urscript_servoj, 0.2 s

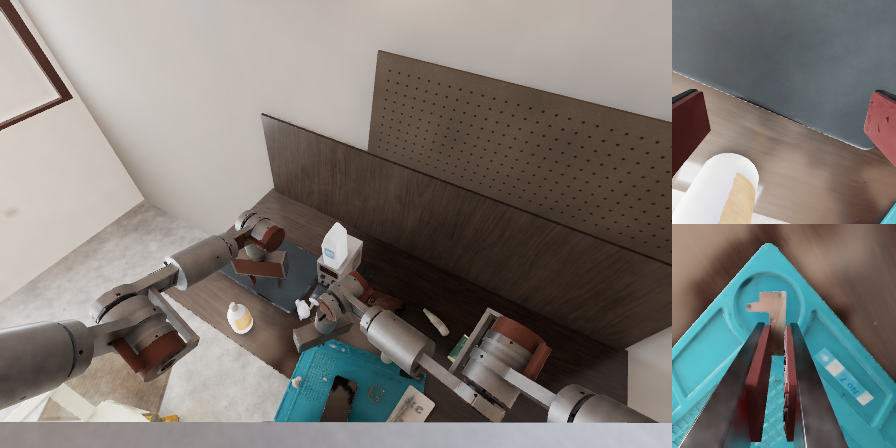R joints 135 -110 -141 -27 25 64 17, 405 36 36, 10 10 -99, 42 -91 -5, 6. L joints -125 -102 131 -36 -15 70 -29, 575 209 84, 1 0 -100, -12 -99 0, 78. Torso joints 364. Base. Camera 62 -1 981, 64 -1 -76, 0 -100 1
servoj([2.3542, -1.9227, -2.4584, -0.4701, 0.4324, 1.1159, 0.2995]) # right
rq_move(236) # right
servoj([-2.1782, -1.7843, 2.2855, -0.6216, -0.2556, 1.2169, -0.5022]) # left
rq_move(18) # left
set_torso([0.364])
set_base([0.000, 0.000, 0.0000])

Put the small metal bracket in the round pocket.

servoj([2.3640, -1.9395, -2.4586, -0.4226, 0.4348, 1.0885, 0.2942]) # right
rq_move(255) # right
rq_move(19) # left
set_base([0.000, 0.000, -0.0003])
